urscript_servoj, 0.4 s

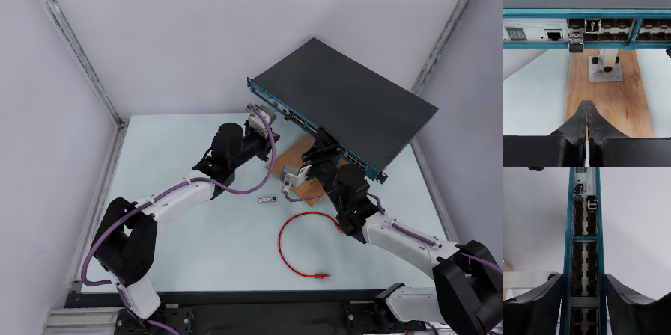R joints 29 77 39 40 7 -90, 398 -146 292, 92 38 4, -4 -3 100, 42. L joints -36 102 74 22 12 3, 434 -37 264, 68 -72 -11, -73 -68 -2, 0. Camera -124 20 925, 56 2 -83, -2 -100 -3
servoj([0.5038, 1.3456, 0.6727, 0.7046, 0.1218, -1.5636]) # right
rq_move(132) # right
servoj([-0.6202, 1.7887, 1.2854, 0.3819, 0.2037, 0.0439]) # left
rq_move(255) # left

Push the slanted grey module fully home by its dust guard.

servoj([0.4949, 1.3498, 0.6851, 0.6928, 0.1138, -1.5552]) # right
rq_move(152) # right
servoj([-0.6078, 1.7647, 1.2714, 0.5059, 0.2160, 0.0448]) # left
